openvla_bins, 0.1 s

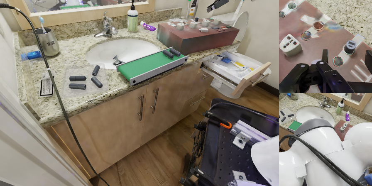R 398 -481 775, -70 26 66, 41 -62 67, 55. Camera 354, 4 -71 -70

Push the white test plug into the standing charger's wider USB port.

129 136 120 129 123 124 160
